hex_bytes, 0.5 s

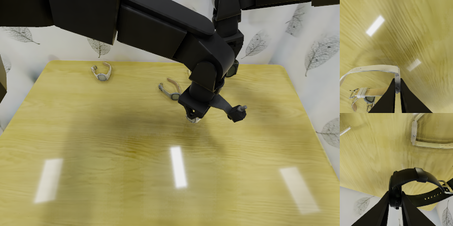R 180 332 374, 28 92 -29, 8 28 96, 18. L 58 367 209, -13 99 -9, -57 -15 -80, 7. Base. Camera 443, -1 86 51, 100 1 0

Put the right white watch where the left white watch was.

800800800800800800FFF81B8248008027F57FFFFF800800800
